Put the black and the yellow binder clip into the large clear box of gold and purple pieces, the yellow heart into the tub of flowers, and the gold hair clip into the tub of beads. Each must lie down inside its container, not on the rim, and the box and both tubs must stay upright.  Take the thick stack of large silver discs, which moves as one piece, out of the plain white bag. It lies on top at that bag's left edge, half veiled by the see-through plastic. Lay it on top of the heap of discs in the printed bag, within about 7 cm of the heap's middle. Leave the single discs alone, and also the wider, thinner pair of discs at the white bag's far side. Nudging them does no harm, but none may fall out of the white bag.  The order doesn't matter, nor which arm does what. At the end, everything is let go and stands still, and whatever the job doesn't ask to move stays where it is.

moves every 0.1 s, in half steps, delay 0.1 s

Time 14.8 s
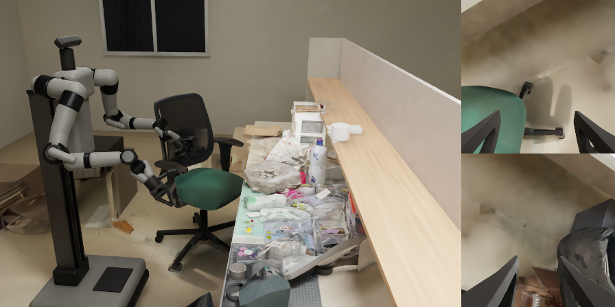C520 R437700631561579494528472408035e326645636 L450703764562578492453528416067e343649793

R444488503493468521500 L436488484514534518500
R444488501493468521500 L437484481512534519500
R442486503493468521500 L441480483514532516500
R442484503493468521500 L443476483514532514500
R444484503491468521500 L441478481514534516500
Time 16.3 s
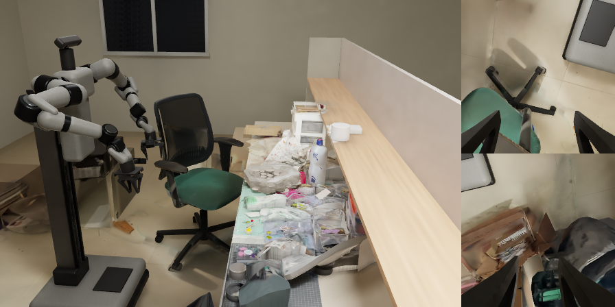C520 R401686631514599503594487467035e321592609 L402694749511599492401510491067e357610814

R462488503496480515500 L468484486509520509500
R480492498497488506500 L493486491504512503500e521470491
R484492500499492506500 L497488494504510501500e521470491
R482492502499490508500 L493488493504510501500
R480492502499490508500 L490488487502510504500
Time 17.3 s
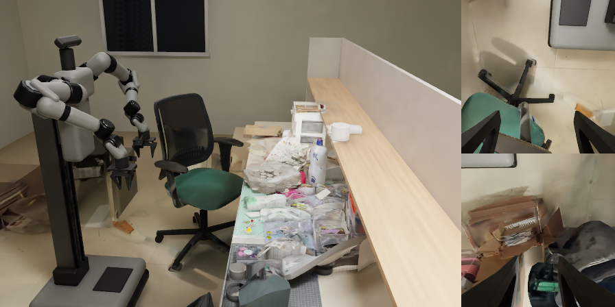C520 R392683631502600500599498485035e323581610 L391692746500600499400500509067e362602812

R494494501e490504501 L505492493
R509492507 L511492495
R520488498 L505496495
R506496497 L506496497
L506496497
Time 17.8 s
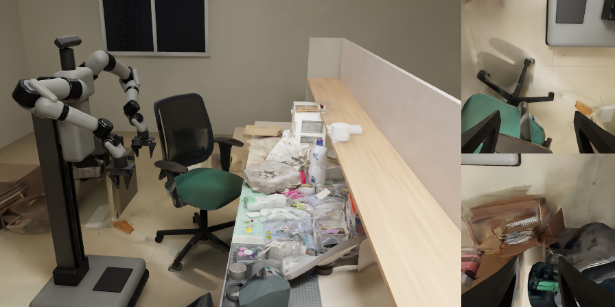C520 R390683632500600500599500488035e322580610 L391691746499600500401499512067e364599810

L506496497
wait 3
B505500499
B510500500
B515499500
B518499500
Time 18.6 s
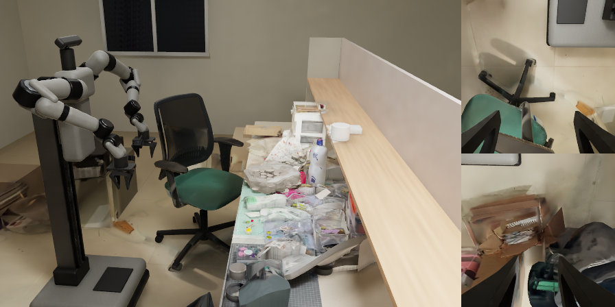C520 R392683632500600500599500487035e323581610 L393691745500600500401500512067e366599810

B519499500
B519499500
B519499500
B519499500
B519499500
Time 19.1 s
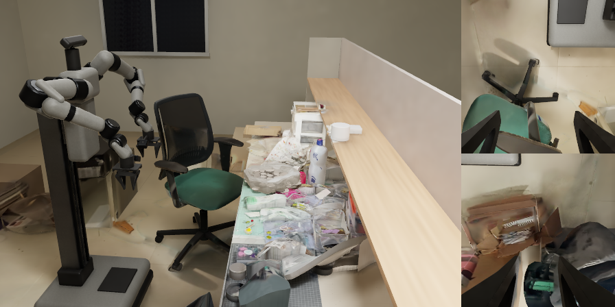C520 R397683631500600500599500487035e329581609 L398691744500600500401500512067e371599810

B519498500
B519498500
B518498500
B518498500
B518498501
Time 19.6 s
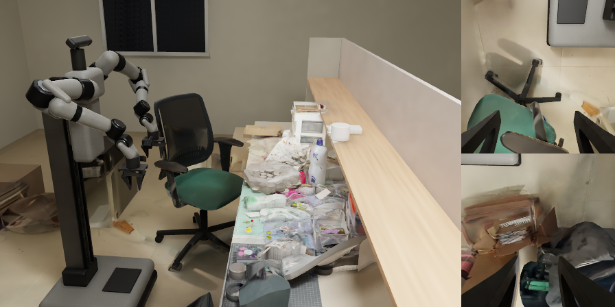C520 R404683630500600500599500487035e335581608 L405691743500600500401500512067e378599808

B519498501
B519498500
B519498500
B519498500
B519498500
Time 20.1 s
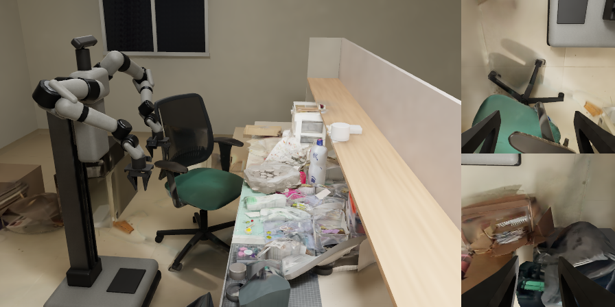C520 R410683629500600500599500487035e341581607 L411691742500600500401500512067e384599808

B519498500
B519498500
B519499500
B519499500
B519499500
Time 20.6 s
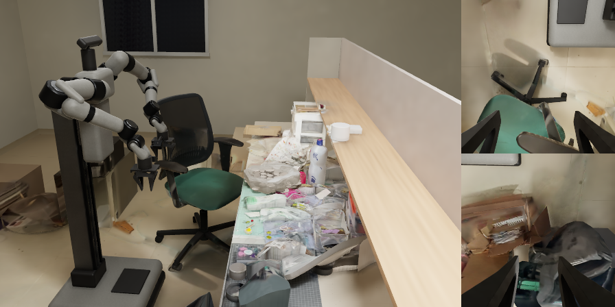C520 R416683628500600500599500487035e347581606 L417691741500600500401500512067e390599807

B519498500
B519498500
B519498500
B519498500
B519498500
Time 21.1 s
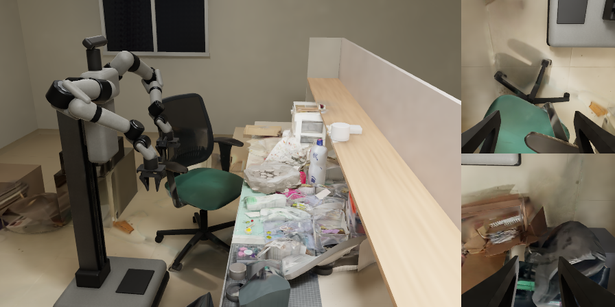C520 R422683627500600500599500487035e353581606 L423691741500600500401500512067e395599806

B519498500
B519498500
B518498500
B518498501
B518498500
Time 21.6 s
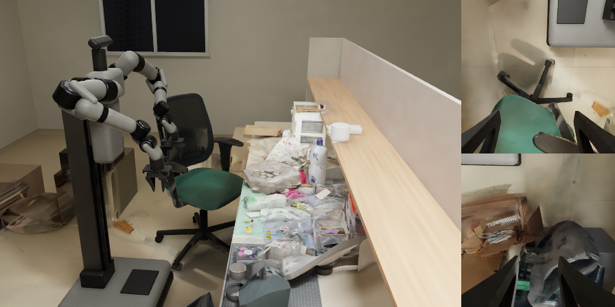C520 R428683626500600500599500487035e359581605 L429691740500600500401500512067e401599805

B519498500
B519499500
B519499500
B519498500
B519498500
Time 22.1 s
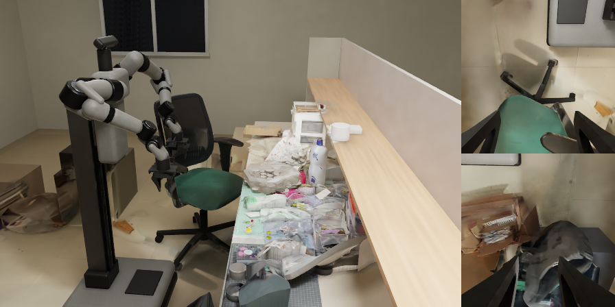C520 R434683625500600500599500487035e365581604 L435691739500600500401500512067e407599804

B519498500
B519498500
B519498501
B519498501
B519498500
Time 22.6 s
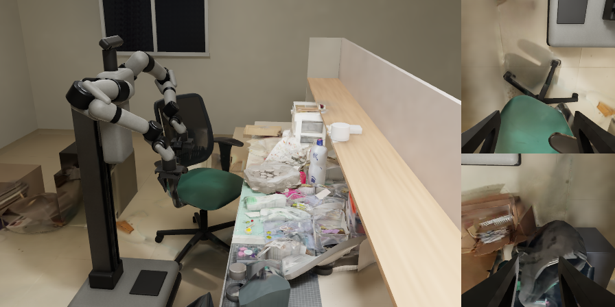C520 R440683624500600500599500487035e371581603 L441691738500600500401500512067e413599803

B519499500
B519499500
B519498500
B519498500
B519498500
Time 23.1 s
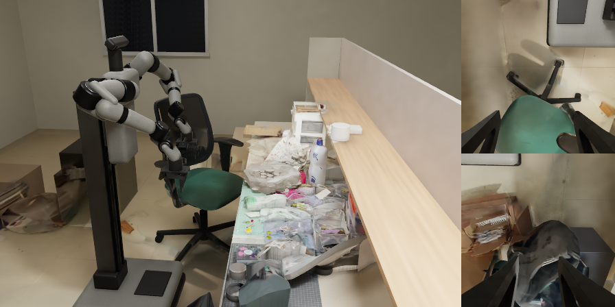C520 R446683623500600500599500487035e378581602 L447691737500600500401500512067e420599802

B519498500
B519498500
B519498500
B519498500
B519499501
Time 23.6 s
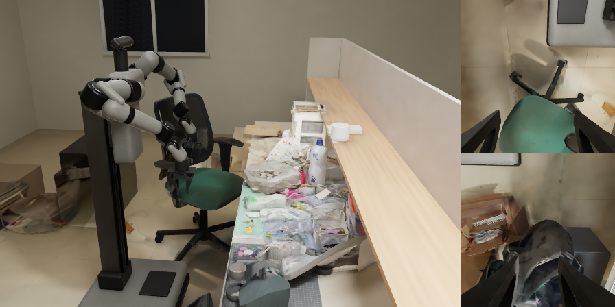C520 R452683622500600500599500487035e383581601 L453691736500600500401500512067e426599801

B518499500
B518498500
B518498500
B519498500
B519498500
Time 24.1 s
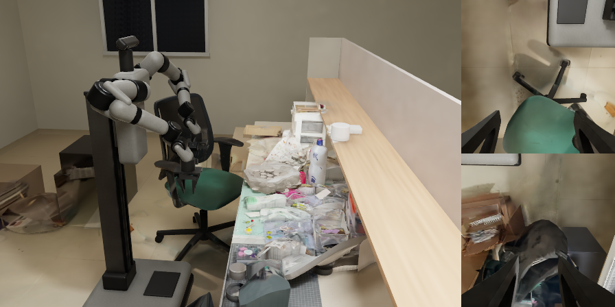C520 R458683622500600500599500487035e389581600 L459691735500600500401500512067e431599800

B519498500
B519498500
B519498500
B519499501
B519499501
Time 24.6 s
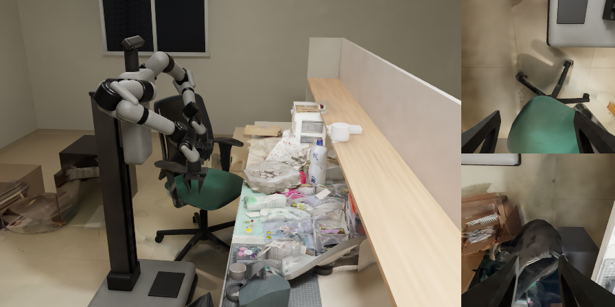C520 R464683621500600500599500487035e396581599 L465691734500600500401500512067e438599799

B519499500
B519498500
B519498500
B519498500
B519498500
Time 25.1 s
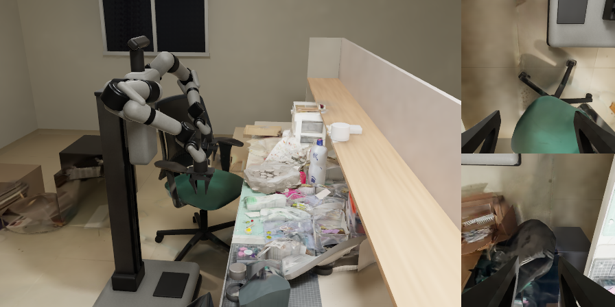C520 R470683620500600500599500488035e402581598 L471691733500600500401500512067e444599798

B519498500
B519498500
B519498500
B519498501
B519498500
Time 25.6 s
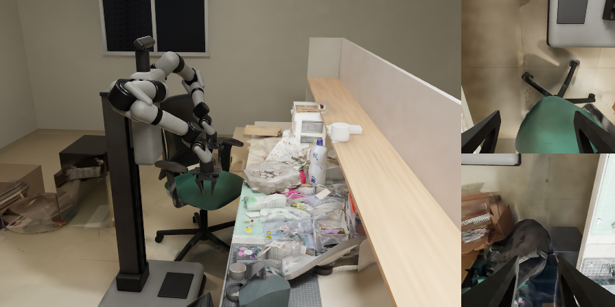C520 R477683619500600500599500488035e408581597 L478691732500600500401500512067e450599797

B519498500
B518499500
B518499500
B518499500
B519498501
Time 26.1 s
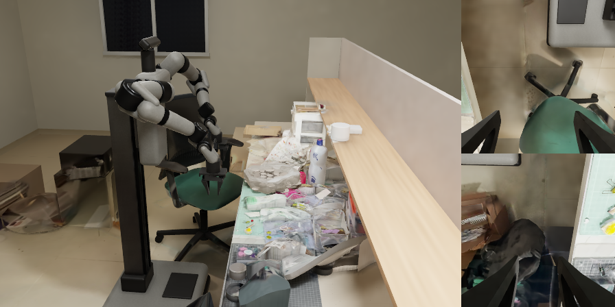C520 R483683618500600500599500488035e415581596 L484691731500600500401500512067e456599796

B519498500
B519498500
B519498500
B519498500
B519498501
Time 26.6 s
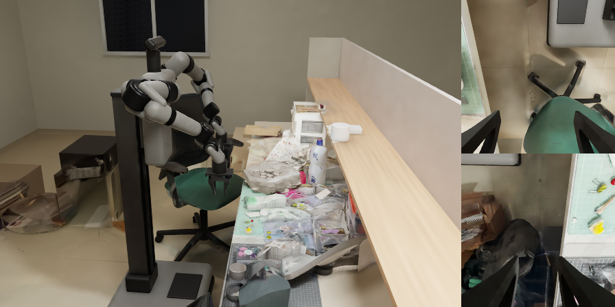C520 R489683617500600500599500488035e421581595 L490691730500600500401500512067e462599796

B519498501
B519498500
B519498500
B519498500
B519498500
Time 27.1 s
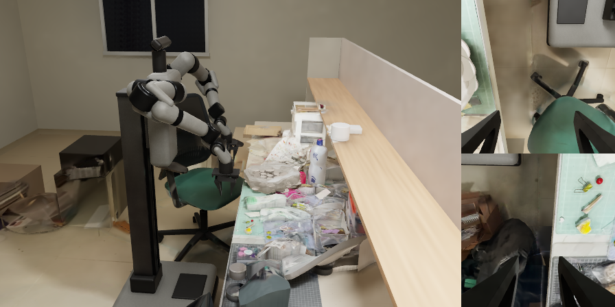C520 R495683616500600500599500488035e427581594 L496691729500600500401500512067e468599795

B519499500
B519499500
B519499500
B519498500
B519498500
